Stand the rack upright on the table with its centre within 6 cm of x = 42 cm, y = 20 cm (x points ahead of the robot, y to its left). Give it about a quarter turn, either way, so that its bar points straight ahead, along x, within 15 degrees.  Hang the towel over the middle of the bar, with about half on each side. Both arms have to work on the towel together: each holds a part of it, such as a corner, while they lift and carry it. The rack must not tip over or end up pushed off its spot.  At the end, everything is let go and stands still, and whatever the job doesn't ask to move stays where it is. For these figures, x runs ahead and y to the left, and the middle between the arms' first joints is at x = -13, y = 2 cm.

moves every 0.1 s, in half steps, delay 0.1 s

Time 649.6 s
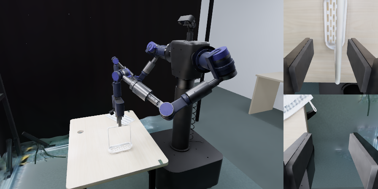C521 R434648659501600501468500595037e486631687 L459641491501600499464501593035e528599456

R491510484499492504500 L480476593500482513500
R485518471496488505500e501500509 L487502615500480513500
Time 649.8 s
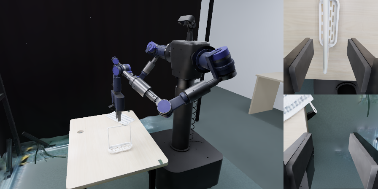C521 R433649658500600500466500594037e486631687 L457636498497600499459500591035e526597461

R480524461495484507500e503502510 L493520623500478513500
R476526457495480509500 L506538622500482511500
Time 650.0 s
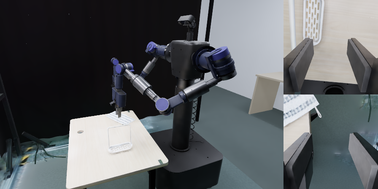C521 R431651654498600498461501592037e487632687 L456636511492600499451497587035e525599469

R473528452493478508500 L518550618500484511500
R476530450493478508500 L524554613500484511500
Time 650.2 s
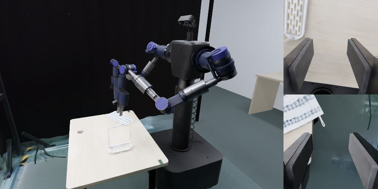C521 R428654650495600496454501589037e487632688 L457641524488599498445495584035e527601477

R475530452494478511500 L526556612500484511500
R475530452495478509500 L526556612501484509500
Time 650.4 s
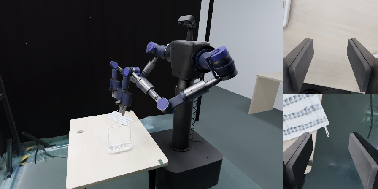C521 R425657644491599493446501584037e488633687 L459647536484599497440492580035e530605485

R474530450495478509500 L526556612501484509500
R474528450495478509500 L527556610500484511500e515500557
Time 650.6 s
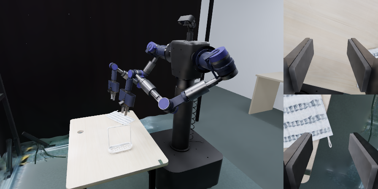C521 R422661639489599490439501579037e489633686 L462653548480598496435490575035e533607493

R476528450493480508500 L526554608500486511500e508490554
R476526455493482508500 L521544593499488508500
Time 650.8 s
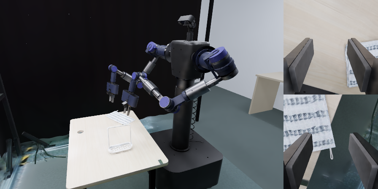C521 R420664634487598487433501574037e490633686 L465660560477597495431487571035e535608499

R478522462495484509500 L519538580498488506500
R486516474498488506500 L517530564500492504500
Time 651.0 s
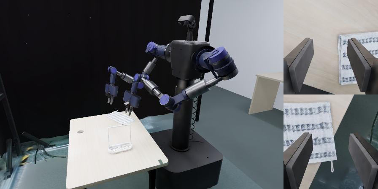C521 R417666629484597484428500569037e490634685 L466664570474596493428485567035e536606505

R494510483499492502500 L512522547500494504500
R496504492 L506514530e475468504
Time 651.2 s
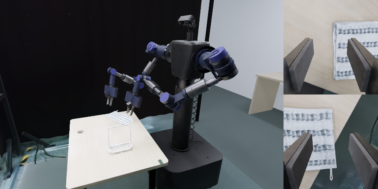C521 R416668627484597482425499566037e490634685 L469667577473596493426484565035e536604509

L504508518
L500502506
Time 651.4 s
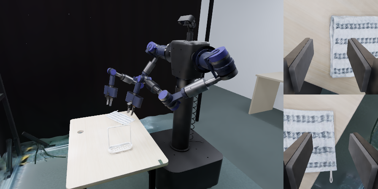C521 R416668626484597482424499566037e490634685 L469668579472596492425483565035e534602510

hold
hold
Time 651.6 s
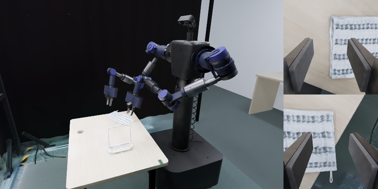C521 R416668626484597482424499566037e490634685 L469669579472596492425483564035e533601510

hold
R501512503503498497500 L500512506505500498500
R504526508508496495500 L500524513508500495500
R506542513515496488500 L501540520513502488500
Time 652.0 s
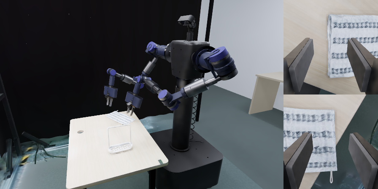C521 R416670626486598483424500564037e489633684 L468670580472596494425482564035e533601510

R508554514519494484500 L503550527519504484500e488490491
R506562513519492484500 L501556526519504484500e489490494
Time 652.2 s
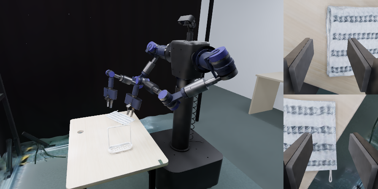C521 R417676628491599489422500563037e488633683 L469675583478598500425483564035e533601510

R505564515518494485500 L499558525516504485500
R505554510512496492500 L501552515510502491500
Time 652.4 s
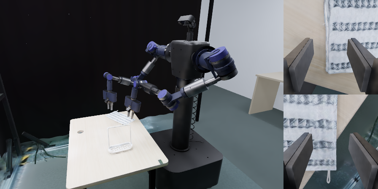C521 R418683629497600496421500561037e486632681 L469682585484599507425484564035e532601509

R501542503 L500542506
R500532500 L499532502
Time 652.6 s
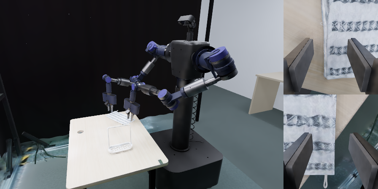C521 R417687630499600499420500560037e485631681 L469687587487599510425483564035e533600510

R500520500 L500520500
R502510501 L500508500
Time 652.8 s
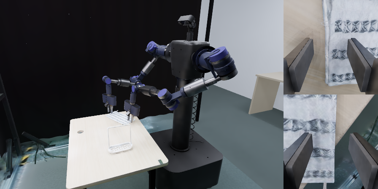C521 R417690630499600499420500560037e485632680 L469690587487599510425483564035e532600511

hold
hold
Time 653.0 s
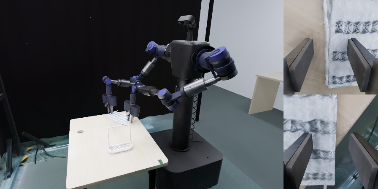C521 R417691630499600499420500560037e486632681 L469691587487599510425483564035e532599511

hold
hold
R500500500500500500463 L500502500501500498464
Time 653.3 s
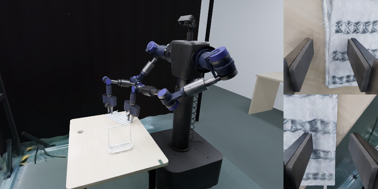C521 R417691630499600500420500560037e486632681 L469691587487599510425483564035e532599511

R500500500500500500463 L500504500500500500464
R500500500500500500483 L500502500500500500483
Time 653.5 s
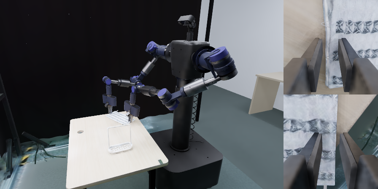C521 R417691630499600500420499560014e486632681 L469691587487599510425484564013e532599511

R500500500500500500490 L500502500500500500490
R500494500500500500490 L500494500502500501490
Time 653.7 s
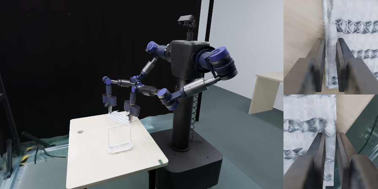C521 R417691630499600500420499560010e486632681 L469691587487599510425484564010e532599511

R500486500500500500490 L500488500500500500490
R500468500 L499472502e479478488
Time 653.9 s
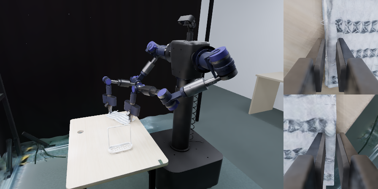C521 R418691630499600500420499559010e486632681 L469690588487599511425483564010e531599510

R500454500 L499456502e473474479
R501448498 L496448499
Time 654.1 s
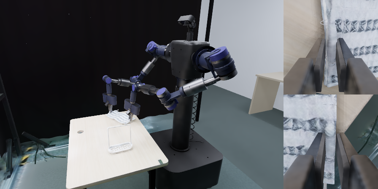C521 R418687630500600500420500559010e485632680 L469687588487599511425483564010e530597509

R499444497 L498450499
R498468499 L499472502
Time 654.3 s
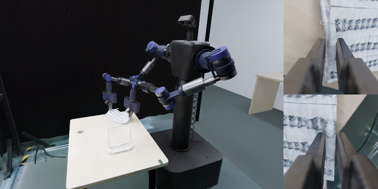C521 R418681630500600500420500560010e484631680 L469681588487599510425483564010e528595508

R498492499 L498494499
hold
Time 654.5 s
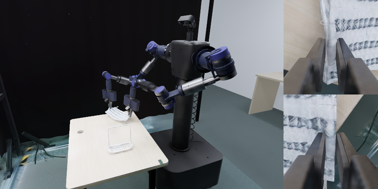C521 R418678630499600500420500559010e482630679 L468678588486598511425482564010e527594507

hold
hold
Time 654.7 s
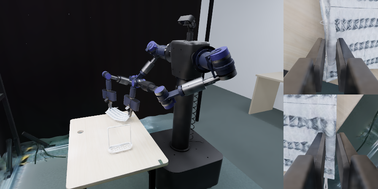C521 R418678630499600500420500559010e482630679 L468678588486598511425482564010e527594507

hold
hold
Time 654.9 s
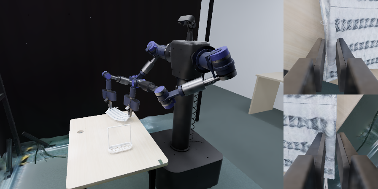C521 R418678630499600500420500559010e482630679 L468678588486598511425483564010e527594507

hold
R502496494 L500494494
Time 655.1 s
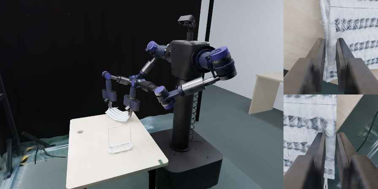C521 R418678630499600500420500559010e482630679 L468678588486598511425483564010e527594507

R504490489501502498490 L501488485502502501490
R505482481499504497490 L501482475
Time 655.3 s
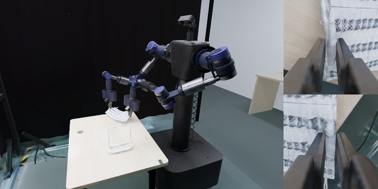C521 R418678629500600500420500560010e482630679 L469678587487598511426483565010e526594505

R505476474498504499490 L499478468500504500490
R509468465498506499490 L499472457e477486440
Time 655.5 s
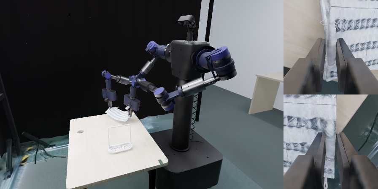C521 R419676627501600500421501561010e481629677 L469676584487598512426483565010e525594501

R512462457498508499490 L500464449502504501490e477484430
R513456449498508499490 L498456435501508503490
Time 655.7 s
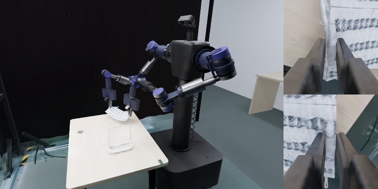C521 R420672623501600499422501563010e481629673 L469672580487598512427482566010e523593494

R515450442497508497490 L499450427501508503490
R516440433497510497490 L498442418502508501490
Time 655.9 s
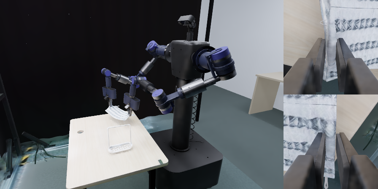C521 R422667618502600498424502565010e479627668 L470668573486598513430481568010e521592486

R518436428496512499490 L499438410502508501490
R519434426496512499490 L499436410501508503490
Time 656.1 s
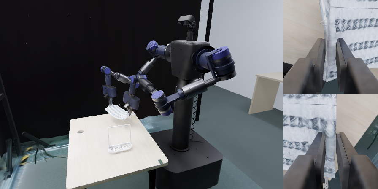C521 R424661610503600497427504569010e478625662 L470661564487598514432481571010e521591476

R520432424497512497490 L500436408501510503490
R520432424495512496490 L500436408502510501490e512494421
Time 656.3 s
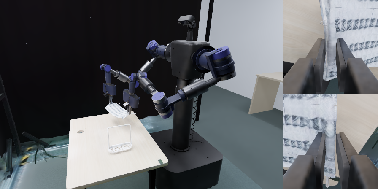C521 R426654603504600496431505572010e477622654 L470654554486598515435480573010e521590466

R519434426494512498490 L500436408502508501490e515496426
R520434424496510499490 L501436411502508501490
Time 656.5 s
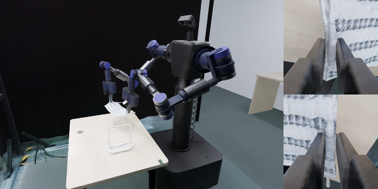C521 R428646594504600494434507575010e476618647 L469646544486598517438479575010e522588458

R520434424497510497490 L500436408501510503490
R520436422497512497490 L500438404501510503490
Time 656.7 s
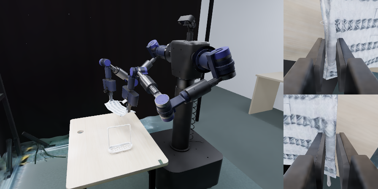C521 R430640587505600493438509578010e475614640 L470640535487598518441478578010e523587449

R522440418497512497490 L500442402502510501490
R523448415494512498490 L500450397502510501490e531496433
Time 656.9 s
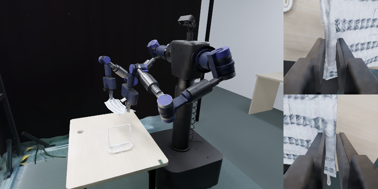C521 R432633578506599492442511581010e475609632 L470633524487597519444477580010e526585441

R526454412493512497490 L500458396504510501490e539502436
R529466406493512495490 L501470389504510501490
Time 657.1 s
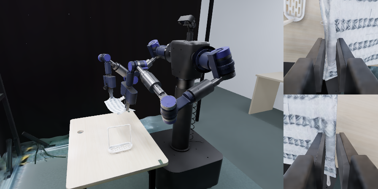C521 R435628569507599489446513583010e476604626 L470627514487597520448476582010e529583434

R528474402493514495490 L500476385503510503490
R529484400493514497490 L500486385504512501490
